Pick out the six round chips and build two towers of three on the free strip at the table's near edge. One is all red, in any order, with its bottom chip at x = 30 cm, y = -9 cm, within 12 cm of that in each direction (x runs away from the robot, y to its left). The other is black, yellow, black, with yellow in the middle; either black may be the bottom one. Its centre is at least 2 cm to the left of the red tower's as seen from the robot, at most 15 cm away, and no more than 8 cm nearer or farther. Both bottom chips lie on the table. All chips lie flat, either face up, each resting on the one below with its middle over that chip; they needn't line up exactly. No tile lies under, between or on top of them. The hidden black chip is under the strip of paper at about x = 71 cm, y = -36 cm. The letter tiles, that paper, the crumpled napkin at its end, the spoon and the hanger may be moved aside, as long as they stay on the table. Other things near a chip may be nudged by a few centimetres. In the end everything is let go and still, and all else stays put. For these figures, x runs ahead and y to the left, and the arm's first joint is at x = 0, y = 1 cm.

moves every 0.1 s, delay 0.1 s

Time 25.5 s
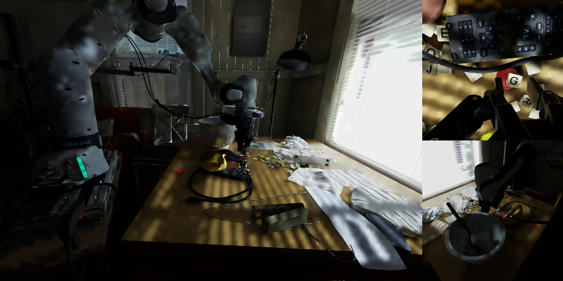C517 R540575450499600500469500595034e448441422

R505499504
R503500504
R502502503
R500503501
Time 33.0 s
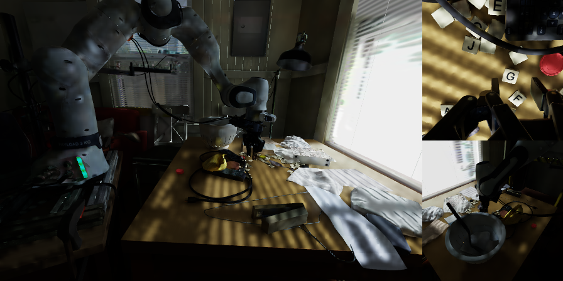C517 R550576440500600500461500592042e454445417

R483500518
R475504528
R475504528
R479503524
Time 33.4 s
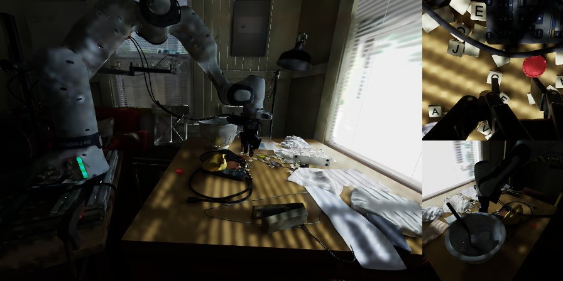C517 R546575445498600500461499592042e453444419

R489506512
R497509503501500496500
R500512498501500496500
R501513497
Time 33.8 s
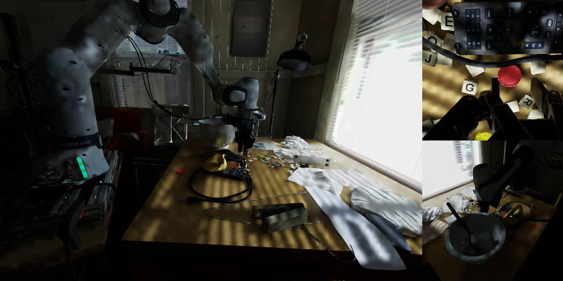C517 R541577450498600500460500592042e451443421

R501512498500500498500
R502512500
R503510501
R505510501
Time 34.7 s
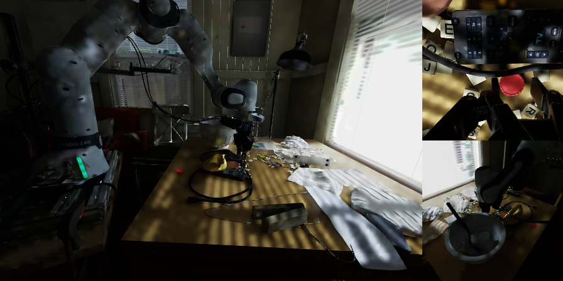C517 R540579449498600499461500592042e451443421

R504505501
R503503501
R502500501
R501499501
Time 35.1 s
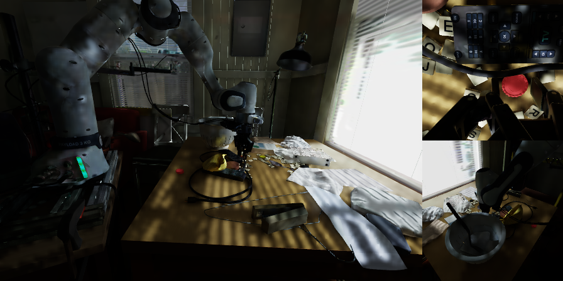C517 R541581449500600499460501592042e451444422

R501498501
R501498501
R501498501
hold
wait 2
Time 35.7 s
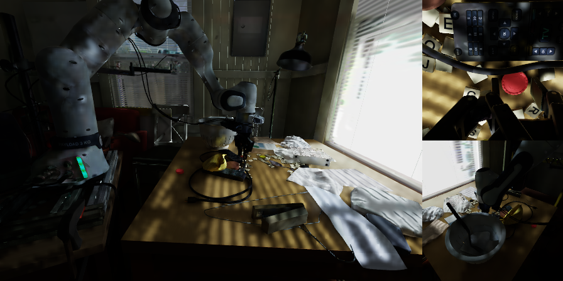C517 R541581449501600499460501592042e451444422

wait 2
R499500500500500501460
R499500500500500501460
R499499500500500501462
R499499500500500501471
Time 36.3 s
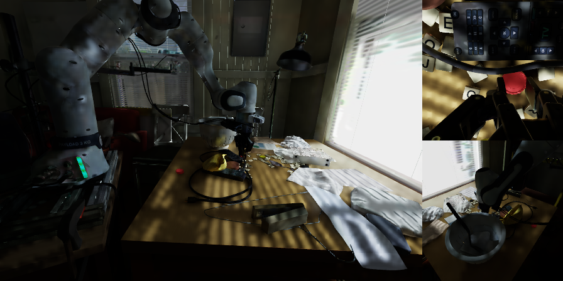C517 R542581449501600499460501592029e451444422

R501494501500500501471
R504488502500500501471
R505474502
R506461501
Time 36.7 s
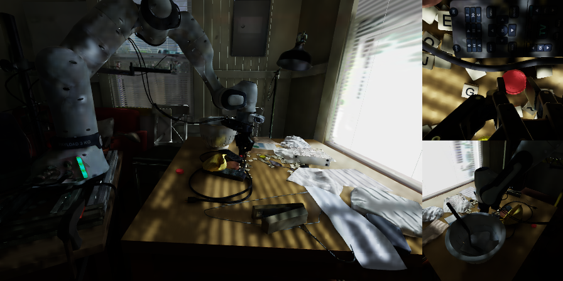C517 R542580450500600500460500592029e451444422

R495444494
R483432487
R459437473
R438448460
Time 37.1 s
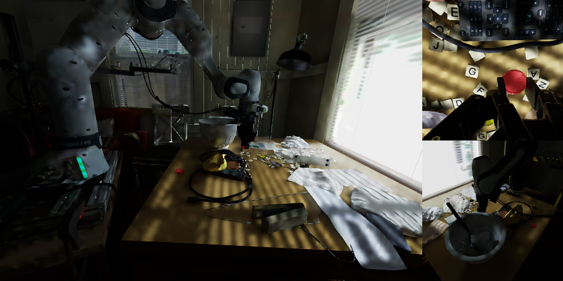C517 R543566451500600502461498592029e447438419

R420466450
R411478446
R409487445
R409492446
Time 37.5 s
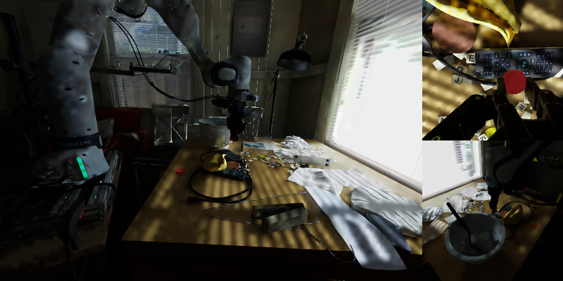C517 R526556439497600500461499592029e434423410

R410496447500500497490
R411498449501500497490
R413503451501499496490
R415508453501499496490
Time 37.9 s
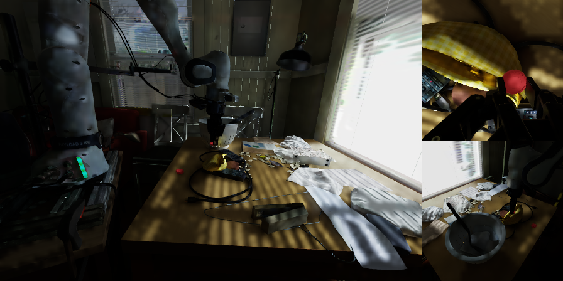C517 R502557424496600499461500592029e421413400

R423522459501499496490
R431535463502499496490
R447541472502500496490
R461542478501499497490
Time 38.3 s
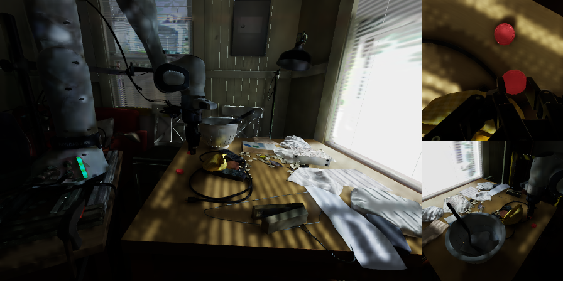C517 R480564413497600499462500592029e413410392

R477533486501498497490
R489525490500498498490
R496517495500498498490
R499513497500498498490
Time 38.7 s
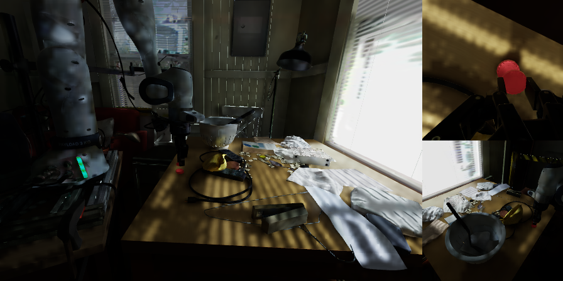C517 R471573409498600500462499593029e417411395

R500510497500498497490
R501509497500498497490
R502506497500498497490
R502504497
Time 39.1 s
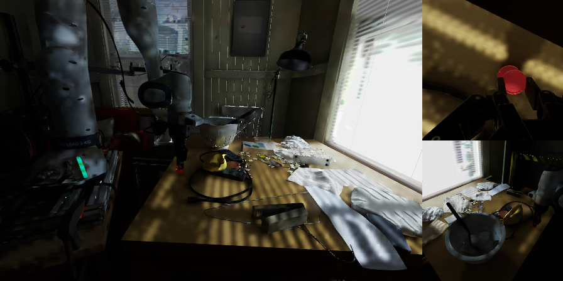C517 R471576408498600500462499593029e420412398

R502502497
R502501498
R502501498
R502501498
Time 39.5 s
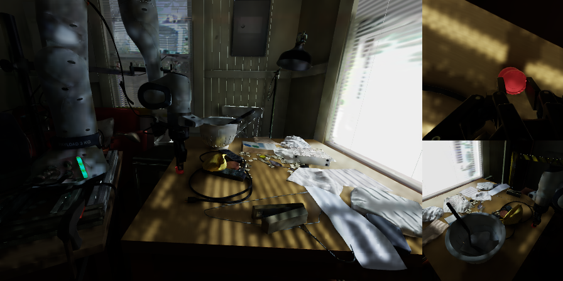C517 R471577408498600500462499592029e421413398

R501501498
hold
hold
hold
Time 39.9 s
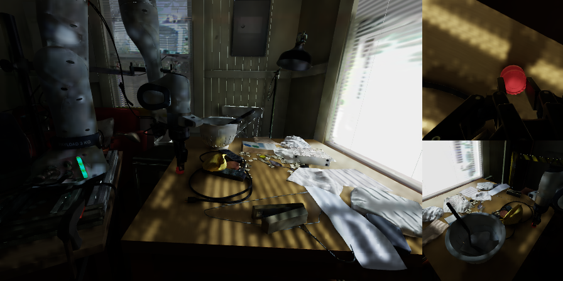C517 R471577408500600500461500592029e422413399

hold
hold
hold
R500500500500500500521
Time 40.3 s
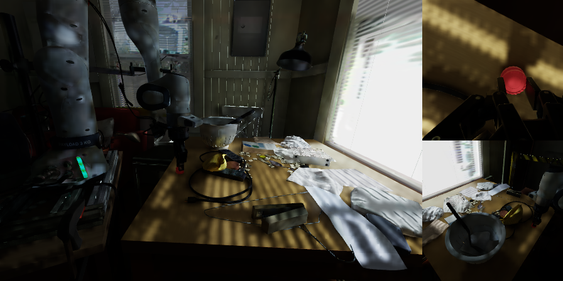C517 R471577408500600500461500592029e422413399

R500501500500500500521
R500500500500500500521
R500499500500500500513
R502493500
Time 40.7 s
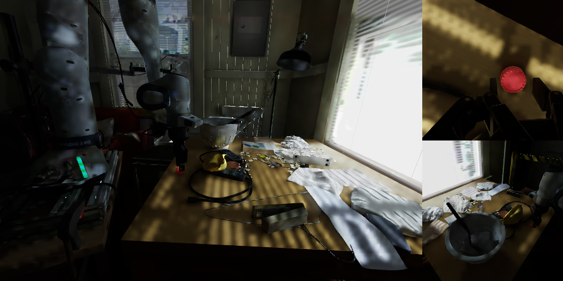C517 R471577408500600500461500592048e421413398

R504486501
R513467502500499500500
R520450505500499501500
R538438510502498500490
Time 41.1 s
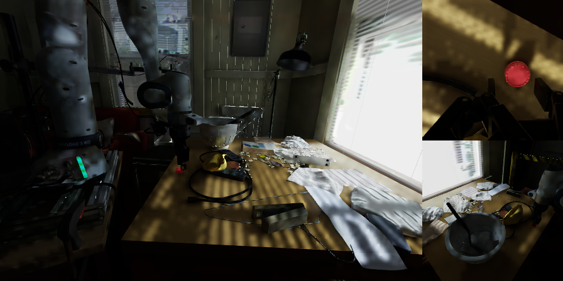C517 R474574407501600499459501591050e419412396

R553433512503498498490
R569445512504498496493
R579460512504496494500
R586480511504495493500
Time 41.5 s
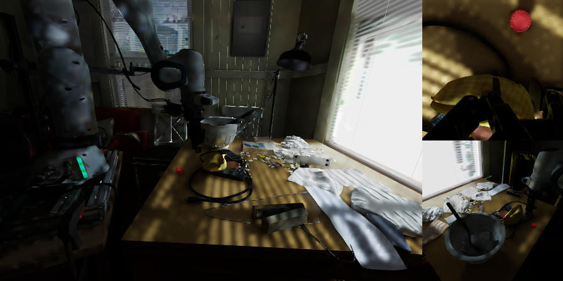C517 R490557410506600504457499590040e411409389

R590494512503495494500
R594505512502494494500
R598510513502494493500
R600511515502494493500
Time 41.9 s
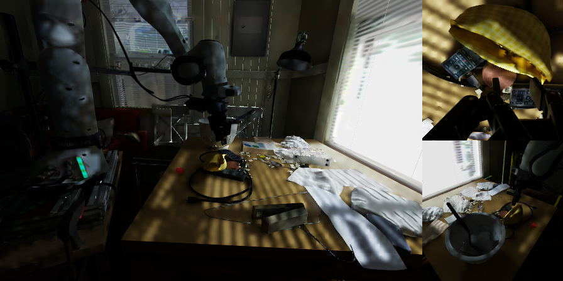C517 R515551413516598511453497588040e419412394

R602511514503494493500
R603510515504494492500
R603509516505494493500
R602510518505494493500
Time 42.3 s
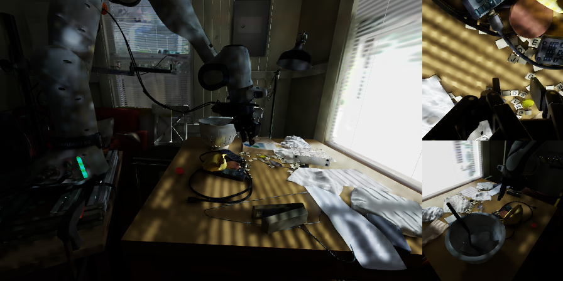C517 R543552415525596516449499586040e435421402

R602511519506494493500
R602516520507493492500
R601521521508493491500
R599533520507494492500
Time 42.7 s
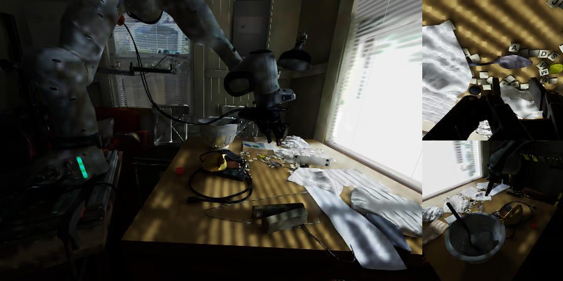C517 R571553417534592522445500583040e451434403

R596542520506494494500
R584552519504495496500
R572558519503496497500
R554551517502496498500
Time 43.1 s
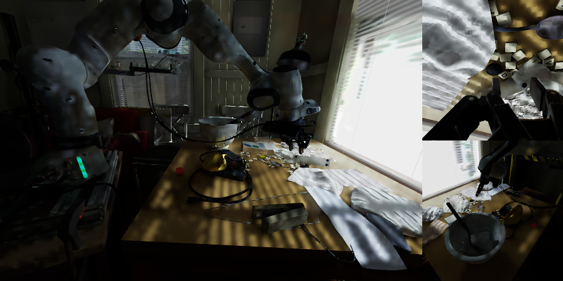C517 R594563419539588528442500582040e465455401

R539540515501497498500
R526523513501497499500
R516510512
R509501511
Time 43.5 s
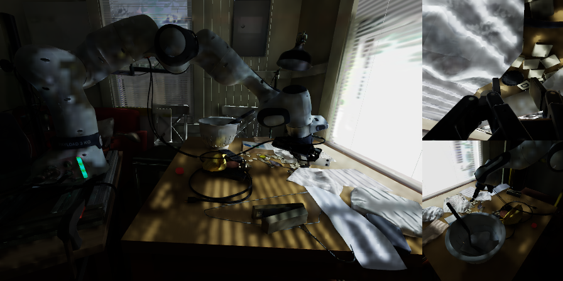C517 R604576421541586529441501581040e471473400

R505499510
R502499509
R500501508
R500503506
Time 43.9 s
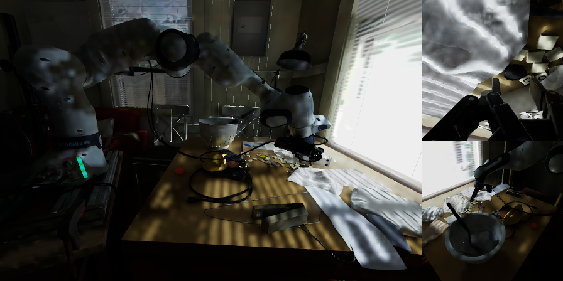C517 R606575422541586531440500580040e472476400

R500503503
R500503502
hold
hold
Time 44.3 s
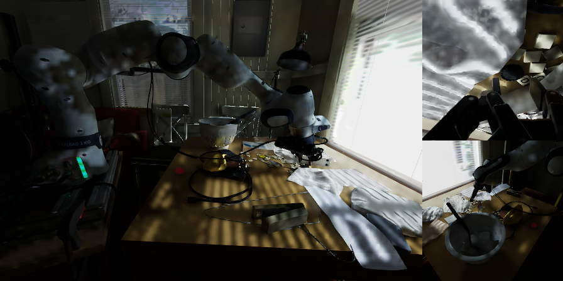C517 R606576423539587531439500580040e472478400

hold
hold
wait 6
R499499500500495500500
R499499501500489499500
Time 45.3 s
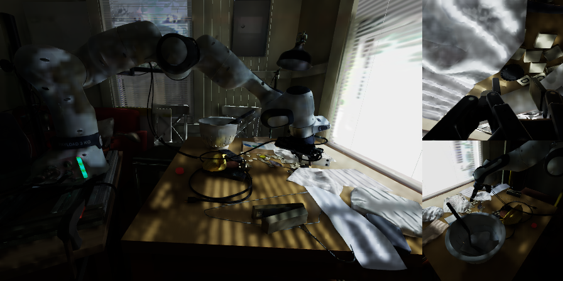C517 R607576423539587531439500579040e472478400

R500499501501484499500
R503499500502481498500
R505500498502486497500
R507503498502491497500
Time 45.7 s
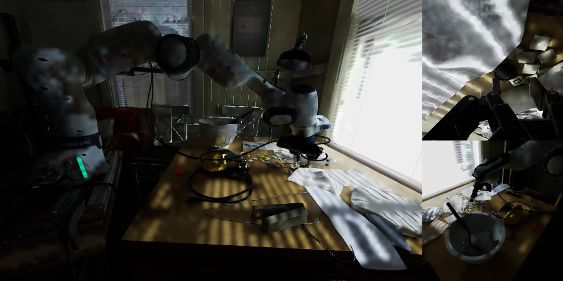C517 R605575424534587535430499571040e472479398

R507506501501495497500
R506508504501496497500
R506510505501497498500
R506510504501497498500
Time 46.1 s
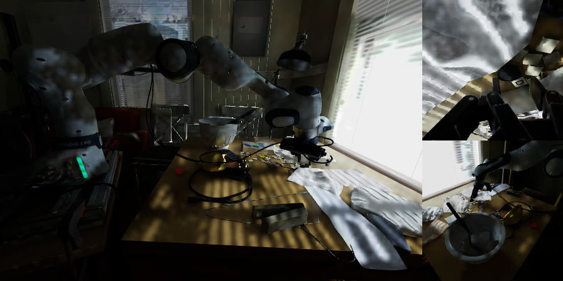C517 R606576424534587537427499568040e473482396

R507510504
R507510504
R507508503
R506505502
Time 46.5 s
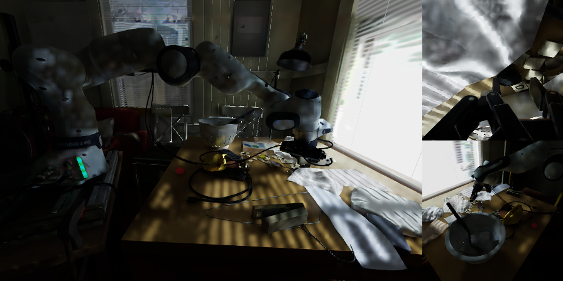C517 R607579425533586538426499567040e473485397

R505503501
R503502500
R503502500
R502502500
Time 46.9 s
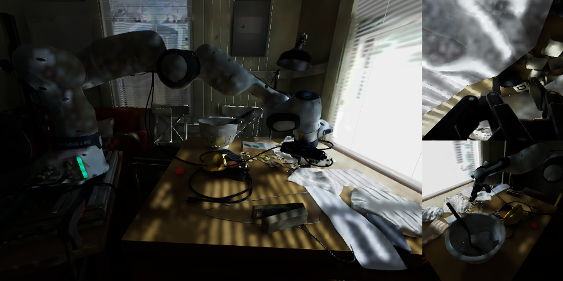C517 R607579426534586538426500567040e473487397

R502502500
R501502499
R501502499
R500502499
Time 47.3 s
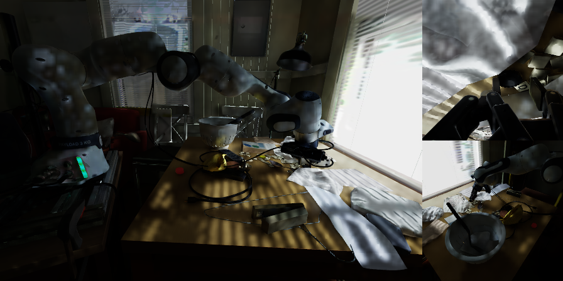C517 R608579426534586539426500567040e473488396

R499502499
hold
hold
hold
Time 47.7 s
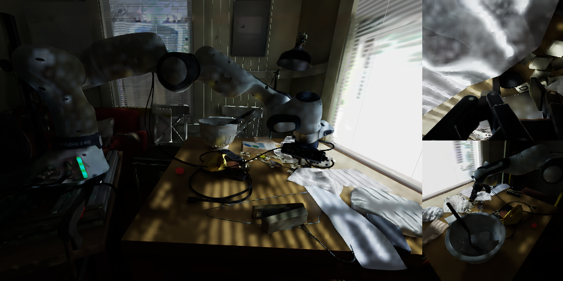C517 R608580426534586539425500567040e473489396

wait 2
R501499499
R502497498
R503497499
R504497501
R504499501
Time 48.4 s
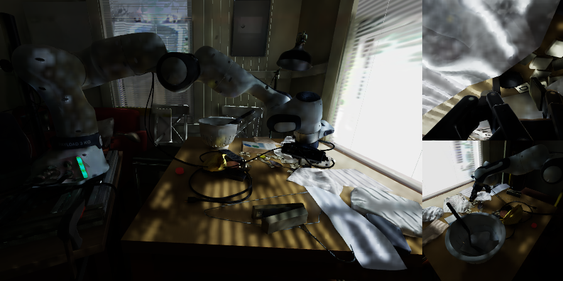C517 R608580425534586539425500566040e473489396

R504501501
R503501501
R503501500
R502501500
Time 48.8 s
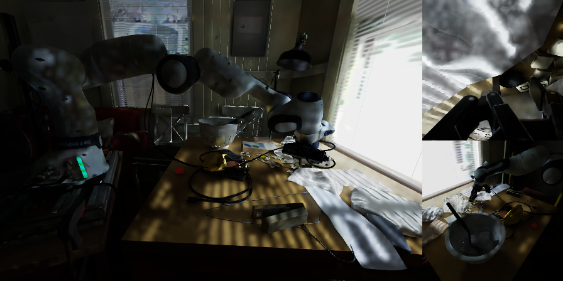C517 R609580426534585539425500566040e473491396

hold
hold
hold
hold
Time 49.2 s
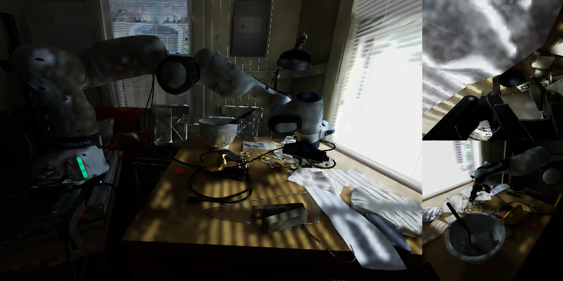C517 R609580426534585539424500565040e473492396

hold
hold
hold
hold
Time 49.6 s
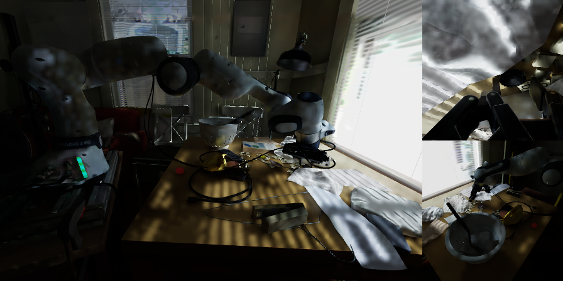C517 R609580426534585539425500566040e473492396

hold
hold
R500500500499500500460
R500500500499500500460
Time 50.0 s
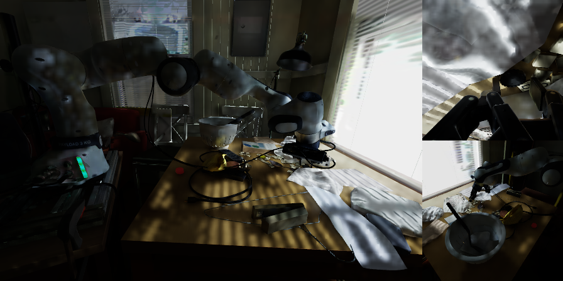C517 R609580426534585539425499566039e473492396

R499500499499500500463
R499501499499500501471
R499494499500500501471
R499488499500500500471
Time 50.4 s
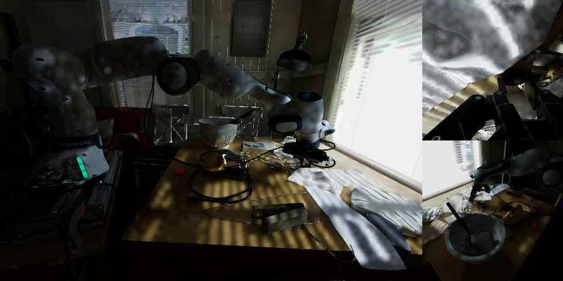C517 R609580426534586539425500567029e473492396

R499482500
R499476500
R499477501
R498479502
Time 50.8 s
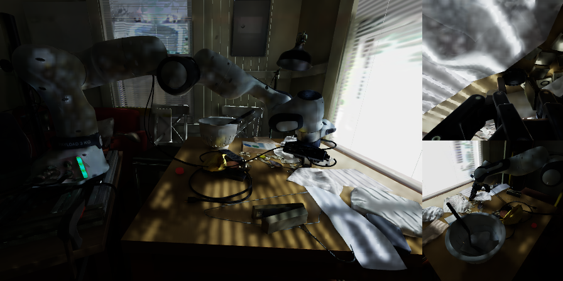C517 R610578425535586538425500567029e473492396

R496483503
R496487503
R496488503
R496488503
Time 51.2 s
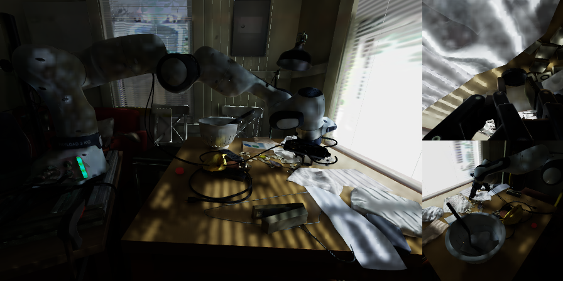C517 R610576425535586538425501567029e473490396

R496489503
R495493502
R495500501
R496505501
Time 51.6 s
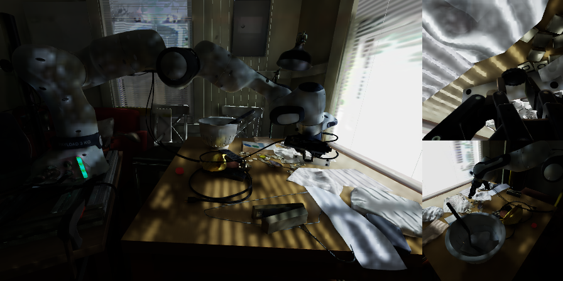C517 R610572426535586538425501567029e473486396

R498506501
R500504501
R502501501
R503499501
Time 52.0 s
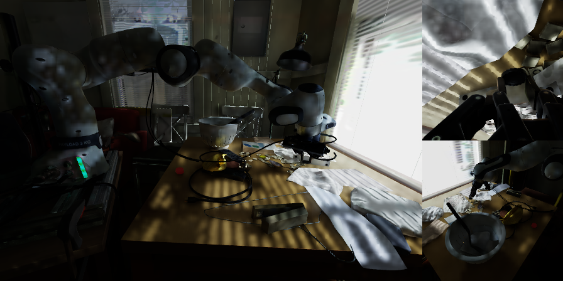C517 R608574426533586538425499567029e473485396

R504499500
R503499500
R502500500
R502500500
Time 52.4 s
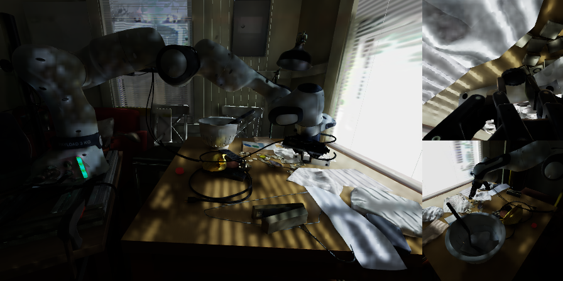C517 R609573426534586538425500567029e473485396

hold
hold
hold
hold
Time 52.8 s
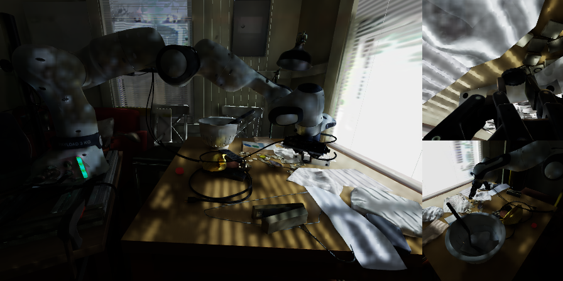C517 R609573426534586538425500566029e473484396

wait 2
R496496501499500501490
R491491500498499502490
R475478500496498504490
R459465500493497506490
R435456500490496508490
R415451497487495510490
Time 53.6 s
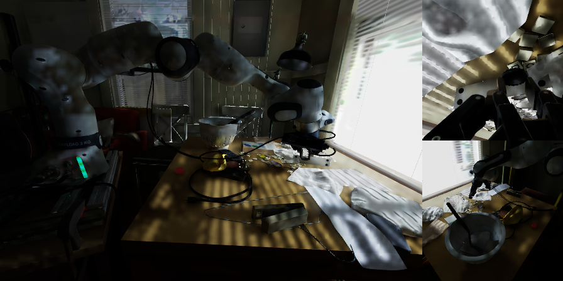C517 R606569427532587538424500565029e472477397

R397458493488493509490
R379474487490491510490
R361501480491490511490
R346527476492489513490
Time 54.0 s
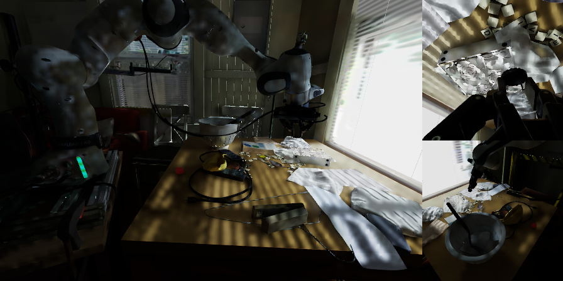C517 R595545433532588536419506559029e463451400

R337543477493489513490
R335546481494489513490
R341537483495490511490
R354520484497490507490
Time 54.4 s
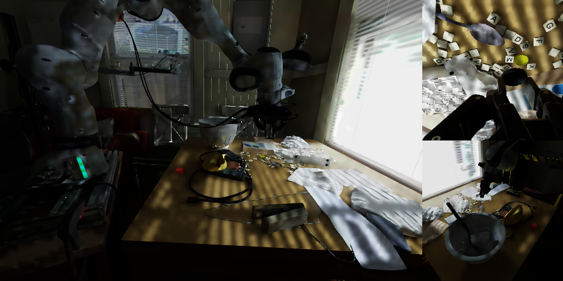C517 R561551432522591535413502548029e449431398

R372500487498490502490
R383489489499490500490
R388488489499490499490
R391490490499489499490
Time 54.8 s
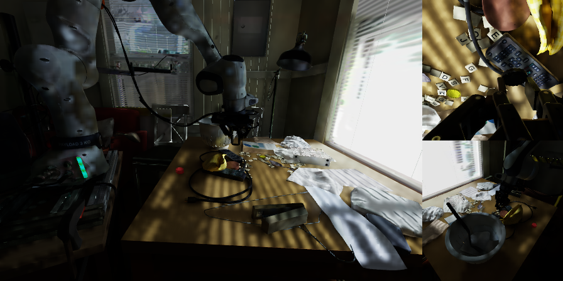C517 R526557432513592536408499538029e434419396

R393497489499489499490
R396503489499489499490
R405518489501491498490
R413531491502494498490
